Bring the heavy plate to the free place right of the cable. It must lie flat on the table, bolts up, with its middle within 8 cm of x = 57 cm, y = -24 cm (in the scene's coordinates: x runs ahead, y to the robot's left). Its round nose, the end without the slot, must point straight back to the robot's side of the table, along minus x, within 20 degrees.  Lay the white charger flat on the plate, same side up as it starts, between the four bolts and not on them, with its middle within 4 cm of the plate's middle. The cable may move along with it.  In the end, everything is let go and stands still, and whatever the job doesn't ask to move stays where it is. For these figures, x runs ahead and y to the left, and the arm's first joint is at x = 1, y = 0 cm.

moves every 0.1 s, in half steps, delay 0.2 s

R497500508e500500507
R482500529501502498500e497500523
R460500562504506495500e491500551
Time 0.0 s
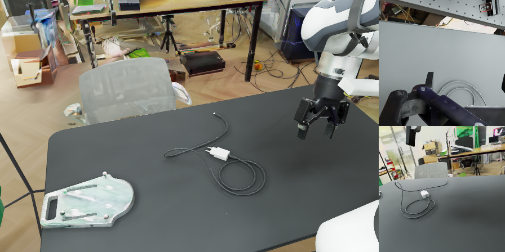C541 R584639393486593466409474467087e590528306

R430502605506510492500e481502584
R395506644509514489500e464506616
R357516673509518484500e441516646
R318530691512520481500e413530666
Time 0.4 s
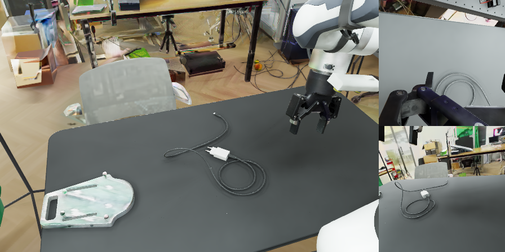C541 R578639400487594469408476467087e588528311

R358530646508516486500e427528631
R325540646510516487500e406542632
R284550647515518487500e375560626
R329534618514516488500e397550592
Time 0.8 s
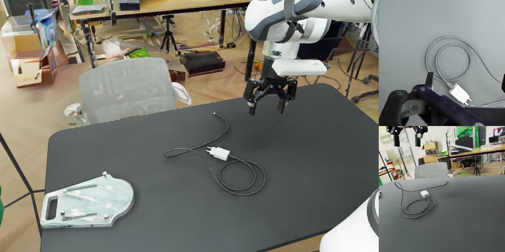C541 R555641422492597475405485472087e579531328

R275548612520514487500e365572588
R222564597524516488500e337594574
R280550576520514493500e370578554
R230568550523510493500e344602539
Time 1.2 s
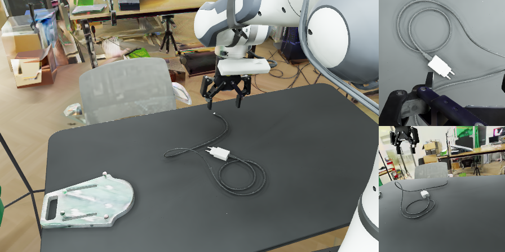C541 R524648437496599484403492477087e564538341

R187584517528510496500e327624519
R258562513522508497500e366602511
R217578472526504499500e353624488
R191590430526502505500e350642466
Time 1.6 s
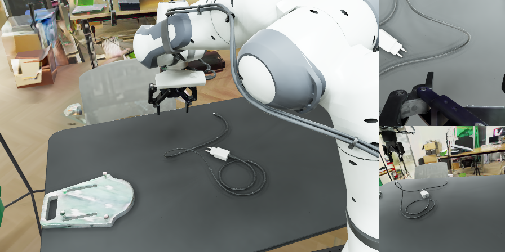C541 R483657440497600495402496480087e543550345

R263566447521502506500e388614469
R243578401524500508500e385630450
R239586363523498513500e393638433
R305562399517500511500e423608449
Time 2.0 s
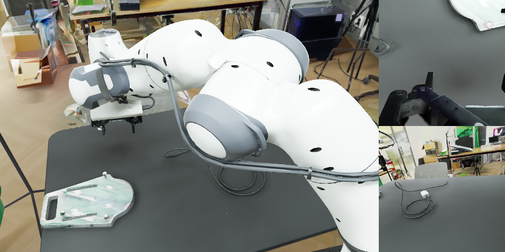C541 R442669427496600505402497479087e523566340

R304570365516496512500e429616438
R316572349515496514500e439618435
R324572338512494517500e449616435
R353564347511494516500e458604440
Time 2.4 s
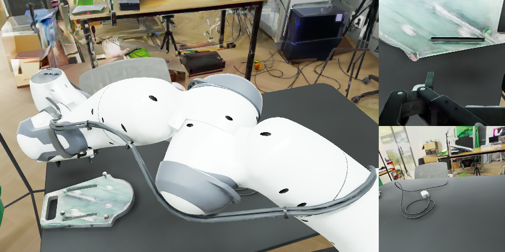C541 R411681404491599512403494476087e511581330

R396548393509496512500e473582459
R441524452507500508500e485554483
R468504498504502505500
R484492521501504506500
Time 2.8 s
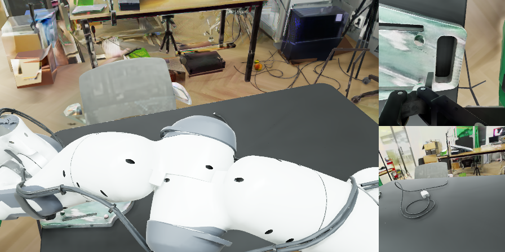C541 R391691379485598515405490471087e505593321

R490490523499504504500
R492492514
R492496507
R493498500
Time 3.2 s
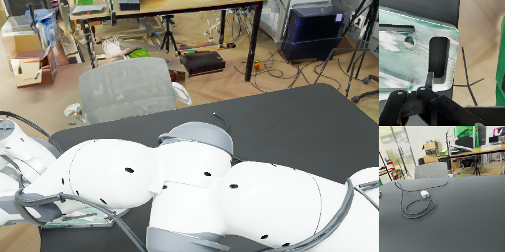C541 R389691380484597517405489471087e505596320

R496502499
hold
hold
hold
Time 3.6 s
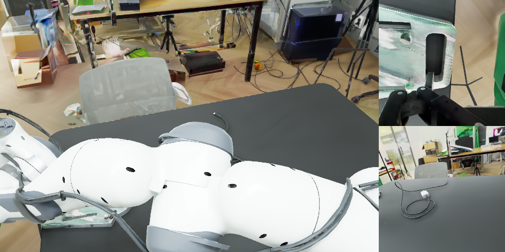C541 R388690380483597516405488472087e505596321

hold
R503498500
R504498498
R504498498
